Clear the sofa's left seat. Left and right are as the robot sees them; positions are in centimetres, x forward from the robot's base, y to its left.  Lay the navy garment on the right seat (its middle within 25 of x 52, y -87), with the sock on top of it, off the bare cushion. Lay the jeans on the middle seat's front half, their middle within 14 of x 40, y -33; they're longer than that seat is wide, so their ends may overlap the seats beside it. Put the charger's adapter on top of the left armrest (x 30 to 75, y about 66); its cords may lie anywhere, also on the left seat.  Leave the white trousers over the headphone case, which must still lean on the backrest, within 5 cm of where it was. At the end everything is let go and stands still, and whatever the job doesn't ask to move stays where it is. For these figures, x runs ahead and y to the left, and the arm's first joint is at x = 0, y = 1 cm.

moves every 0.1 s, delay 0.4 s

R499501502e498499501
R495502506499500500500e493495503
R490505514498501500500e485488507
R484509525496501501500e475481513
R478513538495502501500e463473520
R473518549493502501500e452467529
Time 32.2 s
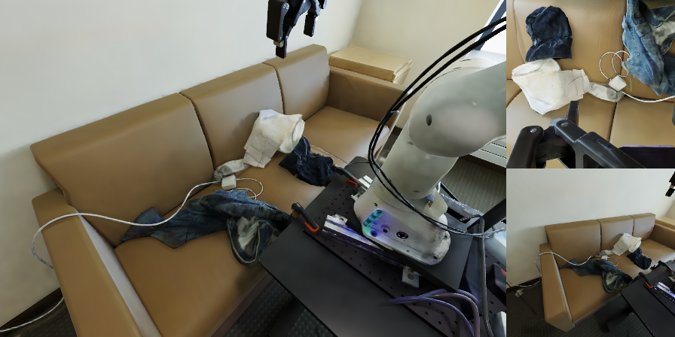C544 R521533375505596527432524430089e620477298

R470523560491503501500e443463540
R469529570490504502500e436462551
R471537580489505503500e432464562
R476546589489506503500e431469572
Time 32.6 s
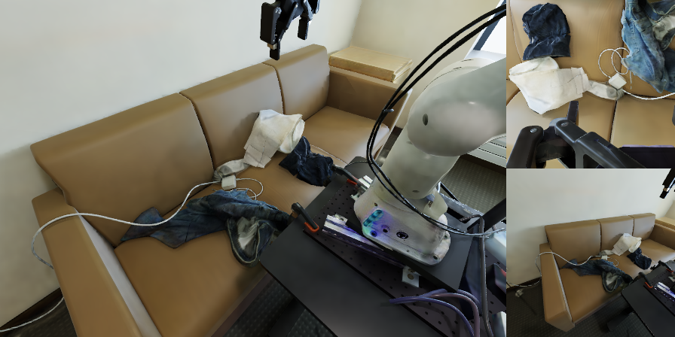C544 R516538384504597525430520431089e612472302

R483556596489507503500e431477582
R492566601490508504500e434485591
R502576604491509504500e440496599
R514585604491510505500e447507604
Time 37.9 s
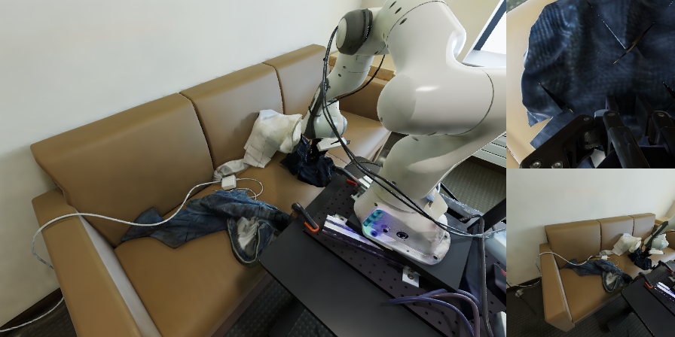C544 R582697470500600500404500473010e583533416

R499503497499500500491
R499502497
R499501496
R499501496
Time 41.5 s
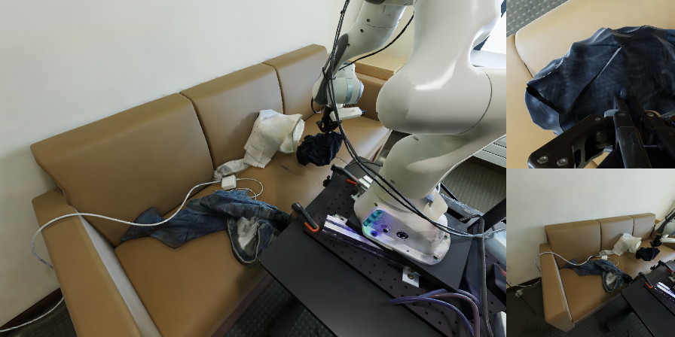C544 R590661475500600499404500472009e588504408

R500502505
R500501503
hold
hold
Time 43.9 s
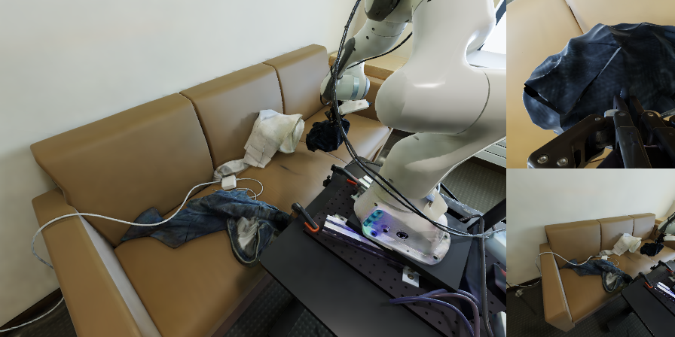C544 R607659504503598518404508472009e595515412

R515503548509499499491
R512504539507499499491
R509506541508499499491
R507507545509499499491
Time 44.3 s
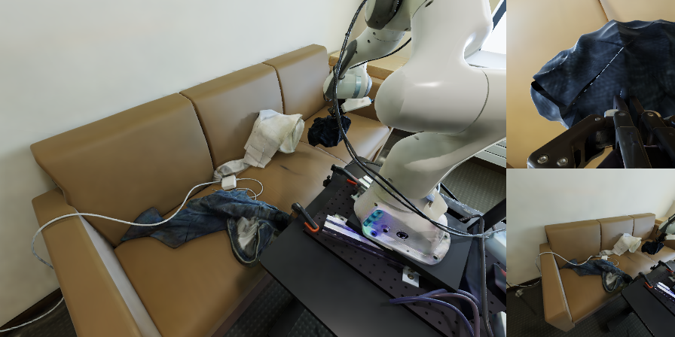C544 R612658512504597523405511472009e597519413

R506507551510499499491
R504506542508499500491
R503509544508499499491
R503512546509499499491
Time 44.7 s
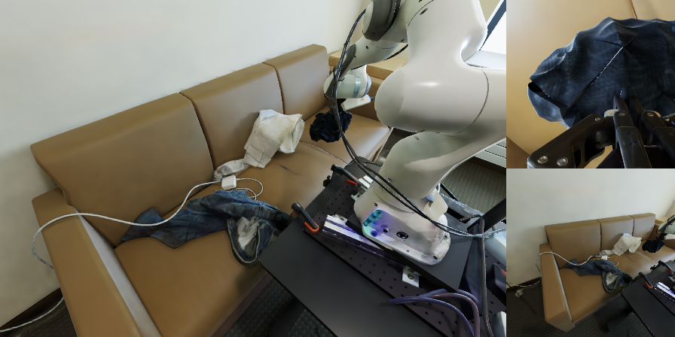C544 R615658523505595531405514472009e598527415

R502515552510499499491
R501513541507499499491
R503525527505499499491
R505536515503499499491
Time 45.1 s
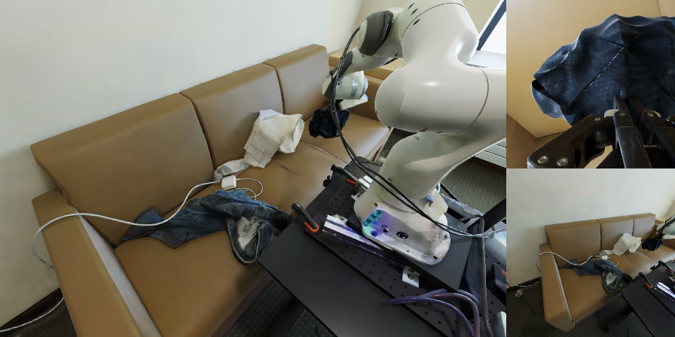C544 R616660536506592539405518474009e598540416

R506541509
R517539502
R528533496501500498491
R525519497
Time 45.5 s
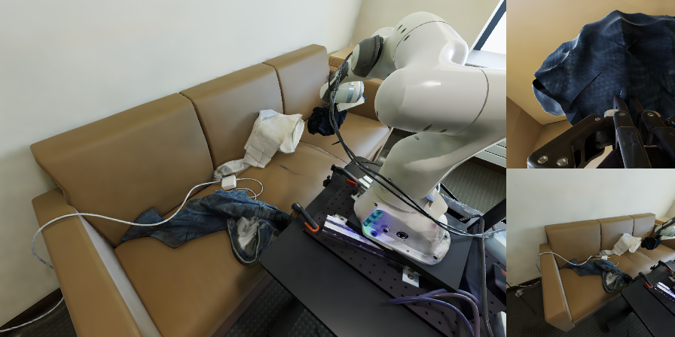C544 R617667543507590543405520474009e599555414

R529513494
R531510492500500499491
R534513488499500498491
R536516485
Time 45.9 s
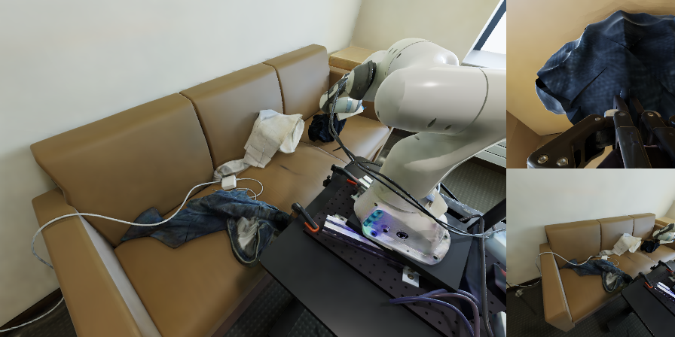C544 R622678541508590544406521474009e600567411

R534518485499500498491
R531518485
R519513491
R508508496
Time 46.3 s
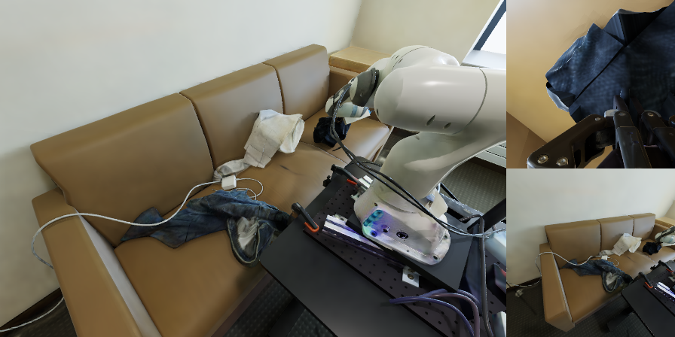C544 R634681537511590543406523475009e604572409

R500503501501499500531
R496501504501499500531
R495501504501499500531
R495502503500499500521
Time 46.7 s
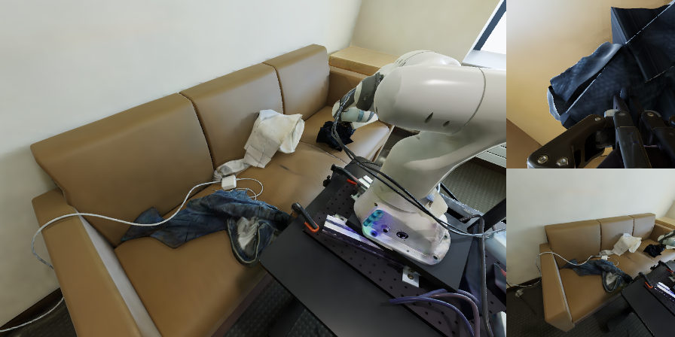C544 R642685533512590542406524475009e607574407

R495503501500499501509
R497505499
R498508496
R499511493
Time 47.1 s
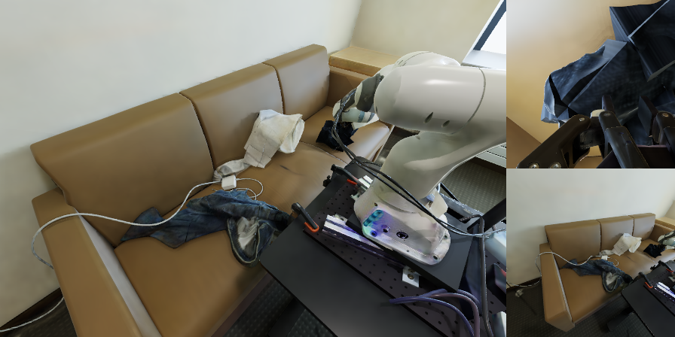C544 R641684534512590542406525475040e607575407

R499514491
R498515490497501501500
R499514490
R499513492
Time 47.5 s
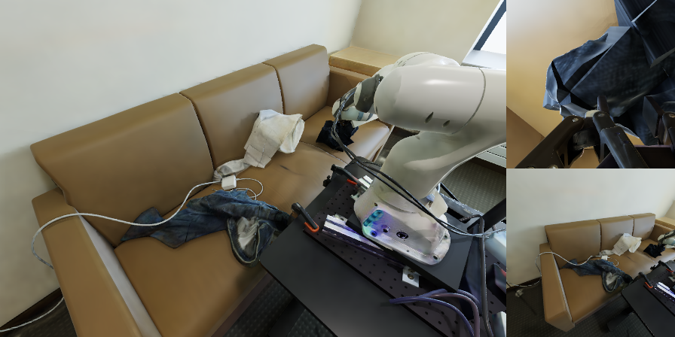C544 R641682536512589544407526475040e606575407

R497500487
R496487483
R494457480500499499500e506399527
R494420482501498498500
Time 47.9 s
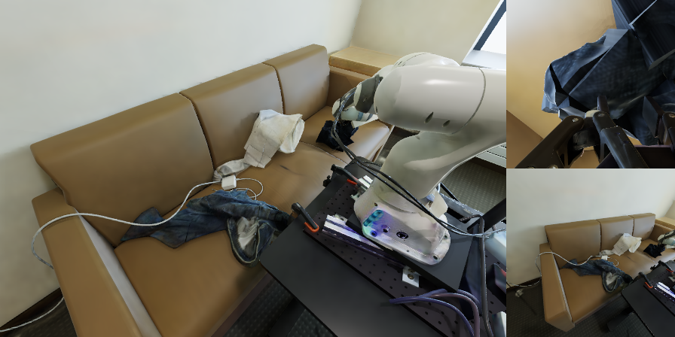C544 R640684534511590543406524475040e606575407

R496414488e505376525
R497420492
R493415483498498499500
R494430486
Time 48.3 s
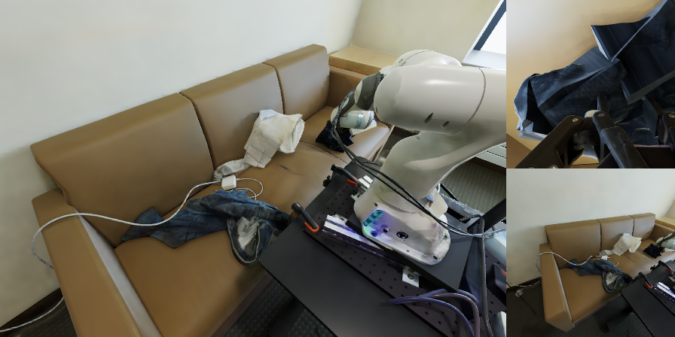C544 R638689528511590543406524474040e607568409

R490422479499496498500
R492432484500497498500
R489419479500495498500
R491428485501496498500
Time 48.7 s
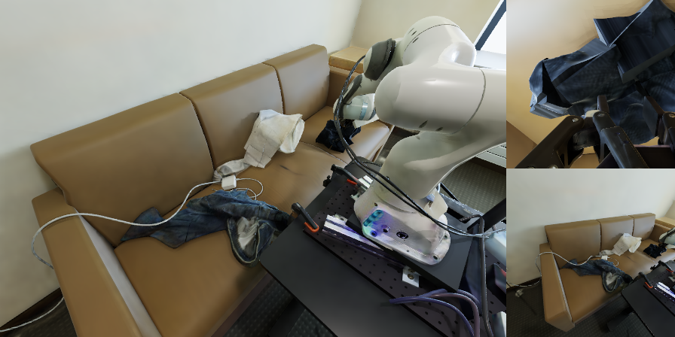C544 R637675523510592539406522472040e608546414

R488417479501495498500
R489428484501496498500
R486417477501495498500
R488429483502496498500
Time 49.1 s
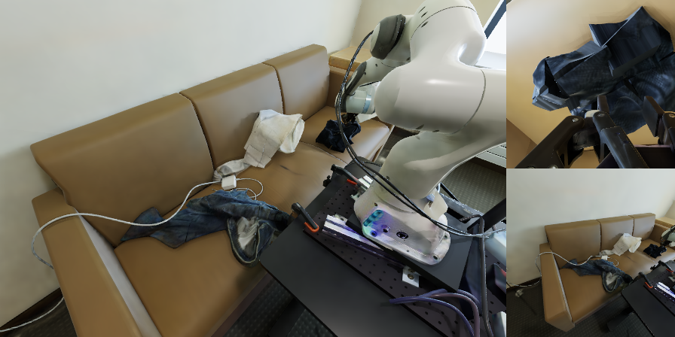C544 R635667518509593537407521469040e608533413

R485418476501495498500
R487430481501496498500
R484419474501495498500
R487431479501496498500
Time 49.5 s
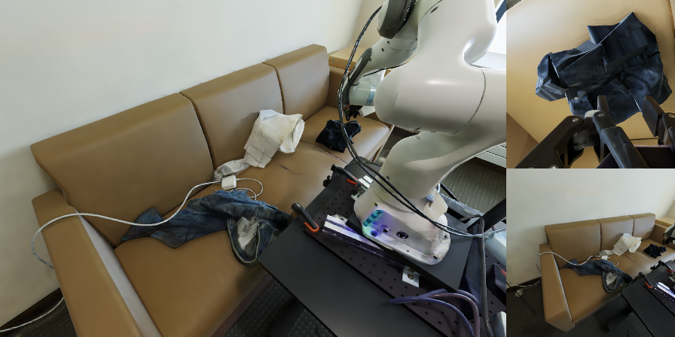C544 R633656513509593535408521466040e607520411

R484420472500495498500
R487432477500496498500
R484421471500495498500
R488432476500495498500
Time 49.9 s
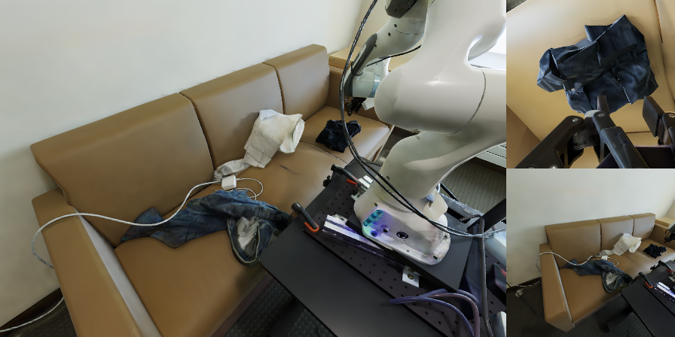C544 R630644508508594534410521463040e605507407

R485422470500494498500
R488433475501496498500
R486424469500495498500
R490435474501496498500
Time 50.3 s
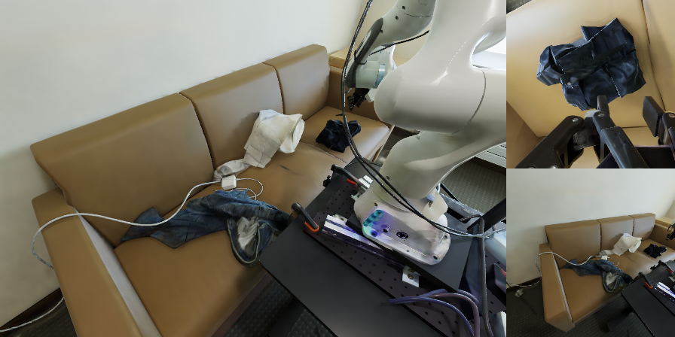C544 R627634504507594532411521460040e604498402

R488426468500495498500
R488426467501495498500
R491436472501496498500
R492437471501496497500
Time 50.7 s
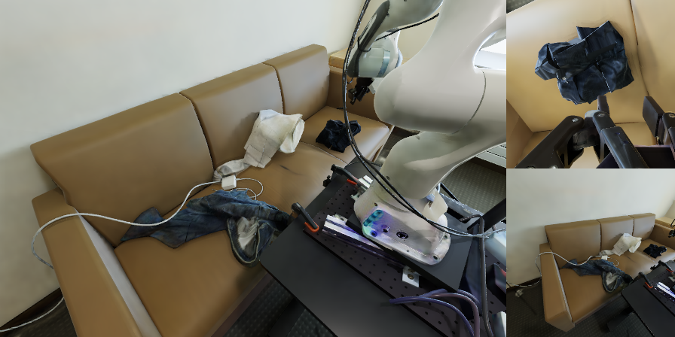C544 R623622498506595530412519456040e601487394

R495449477502497497500
R497458482503498497500
R498465486503499498500
R499470488503499498500
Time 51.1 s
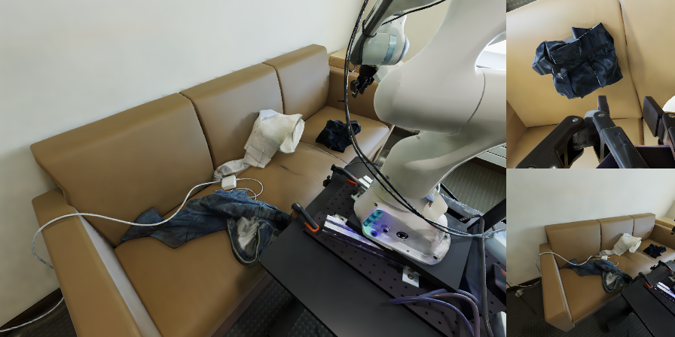C544 R621612493505596528414518453040e600480387

R500470490503499498500
R500469491503499498500
R501469492503499497500
R501470495504499497500
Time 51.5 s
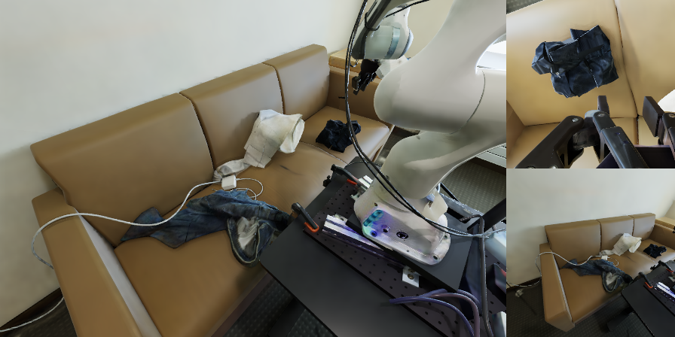C544 R620610491505596527414518452040e599477384

R501473498504500498500
R501478502503501499500
R501486505503501499500
R501494505
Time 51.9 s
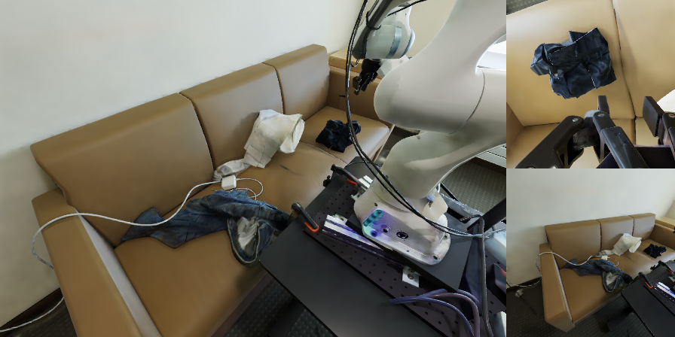C544 R620607488506596527415519451040e599475381

R500501504
R500504504
R500504504
R500504504
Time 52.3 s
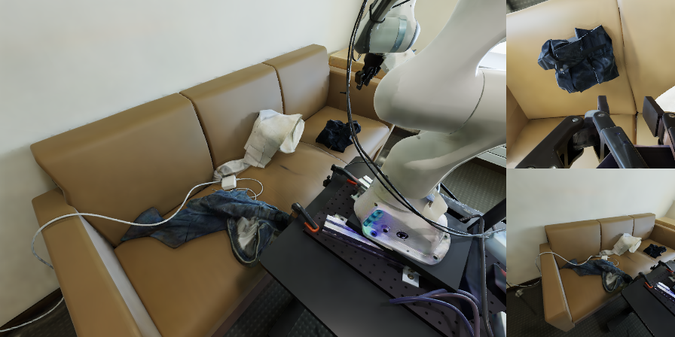C544 R620601488507595530416522451040e598472377

R500504504
R500504504
R500503505
R500502505
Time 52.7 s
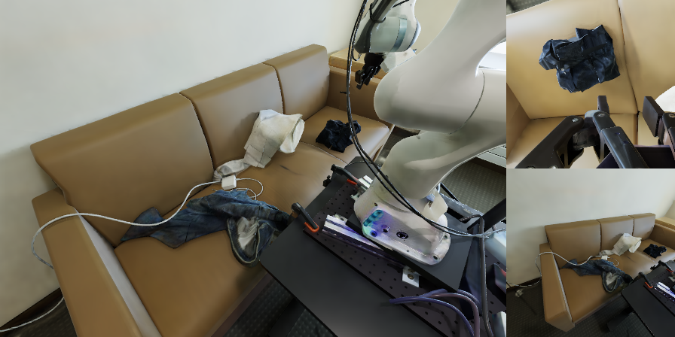C544 R620601488507595530415521452040e598472377

R500501504
R501500504
R501499503
R501499502
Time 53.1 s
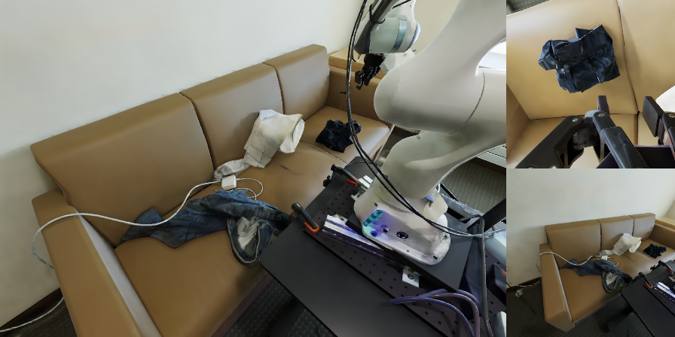C544 R620602488507595530415521452040e598473378

hold
hold
hold
hold
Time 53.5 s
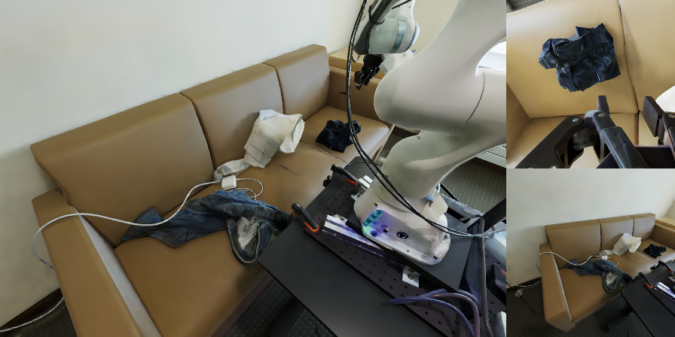C544 R620602489507595531415522452040e598473378

R495502501e499501502
R479509507500497501500e496505508
R455519515500493502500e491510518
R426530523501488502500e483518528
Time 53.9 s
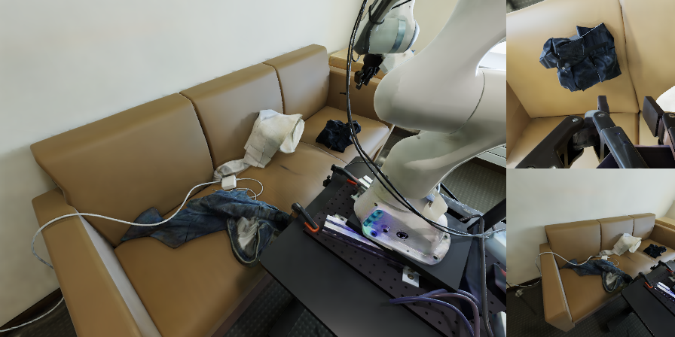C544 R620602489507595531415522452040e598473379

R399543527501484503500e473526538
R375554524501481503500e462534544
R408542517501487503500e470527534
R399548511501486503500e462532533
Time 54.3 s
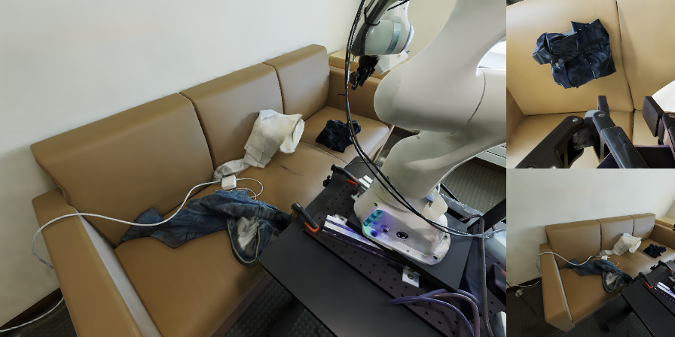C544 R610605492505595531418521447040e595476382

R388553502502483502500e453537531
R363564489502479502500e438545530
R395550489501484502500e451536521
R389556477501483502500e442541516
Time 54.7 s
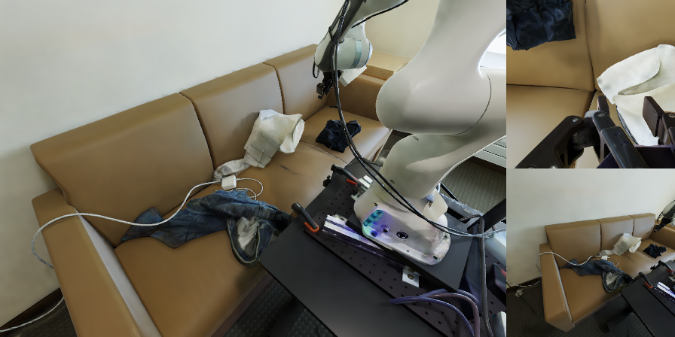C544 R570622496496595531430519431040e582485393

R388559466502481501500e437545509
R379565450503477500500e429551501
R412549461503483500500e446539498
R417550453503483499500e445541492
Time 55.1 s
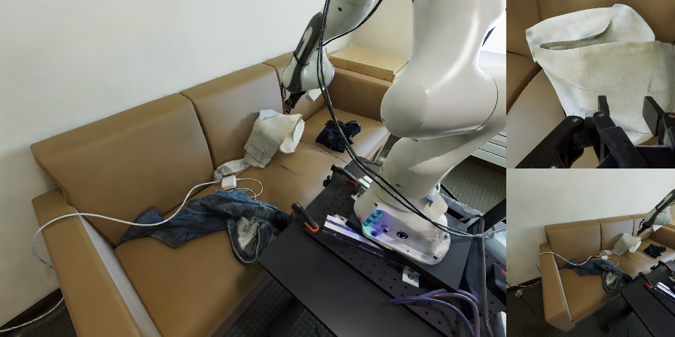C544 R536637490488595530443518420040e567495399

R425549450503483499500e448541487
R427548443503482499500e449541482
R433546442503483499500e452540478
R447538450503486500500e461534480
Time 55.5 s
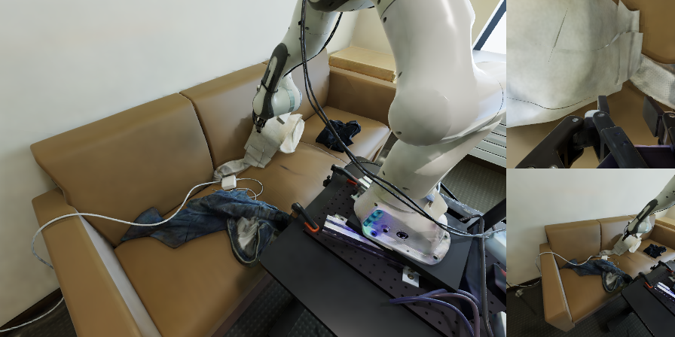C544 R502655473481594528461519410040e548508398

R466526467503490500500e476524487
R486513487502494500500e491513496
R500503502
R506497509
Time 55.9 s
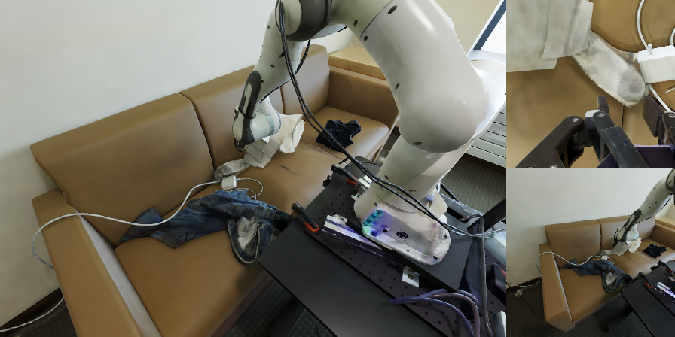C544 R480670454478594526477521405040e534519393

R506495508
R505496505
R504497501
R501497498
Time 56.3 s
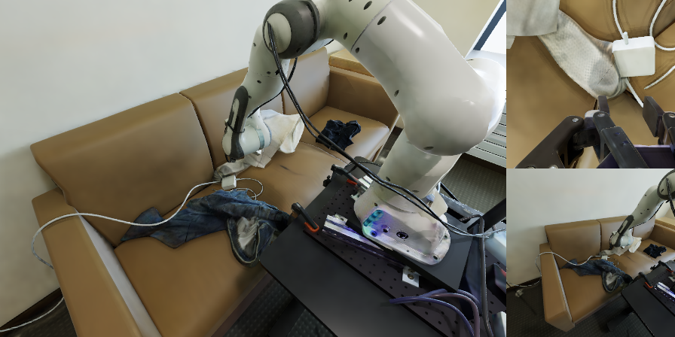C544 R475674450477594527481522404040e529524390

R499497496
R499497497
R500497498
R501497499
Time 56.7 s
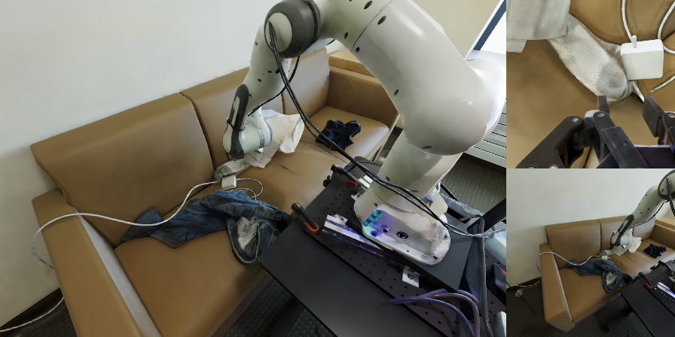C544 R476673452477593527481523404040e529524390

R501497499
R502498499
R502499498
R503499498
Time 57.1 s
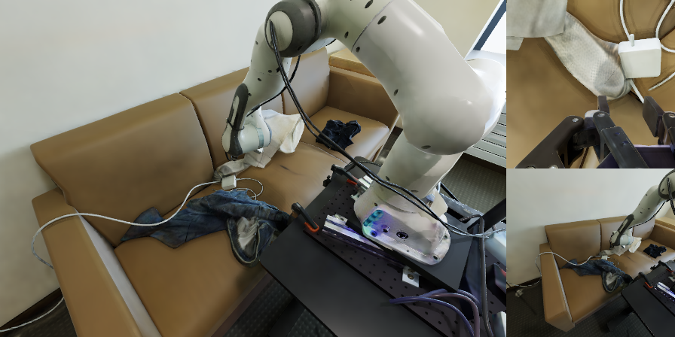C544 R476673451476593527482523404040e530524391

R502500498
R502500498
hold
hold
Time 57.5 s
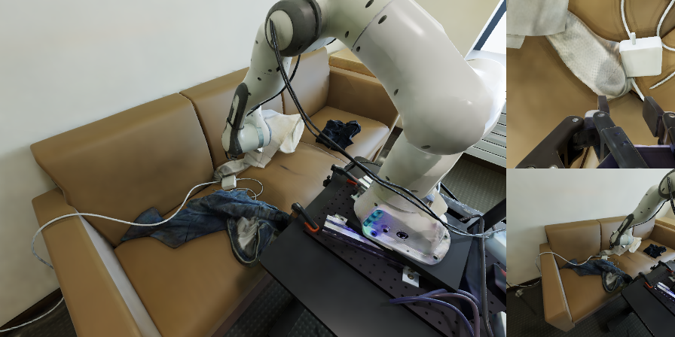C544 R476673451476593527482523404040e530524391

hold
hold
hold
R498509505
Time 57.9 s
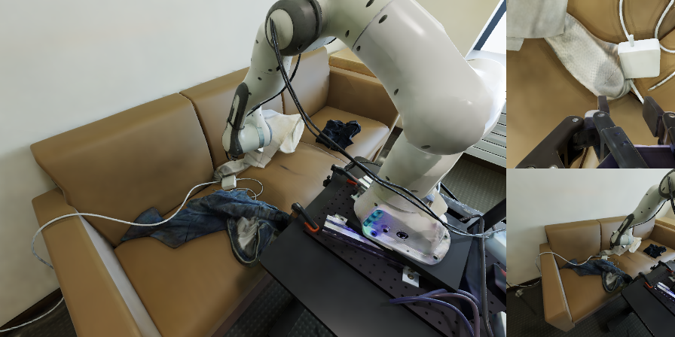C544 R476673451477594526482522404040e530524391

R496519510
R494533516
R491546522
R490552525
R489557528
R488559529
R487558529502498500500
R486558530502497500500
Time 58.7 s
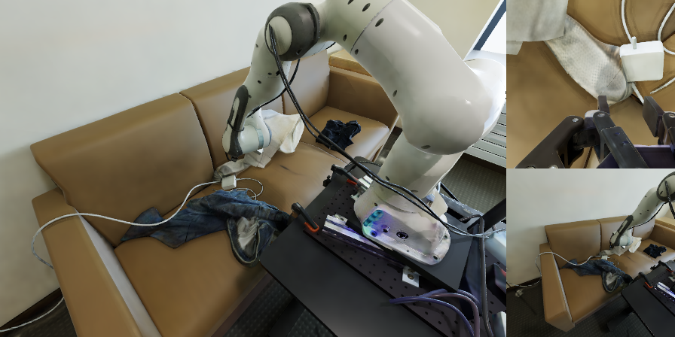C544 R476679453477594526481522404040e530530392

R486559530502497500500
R487555528502497500500
R487551525502497500500
R487549522503498500500
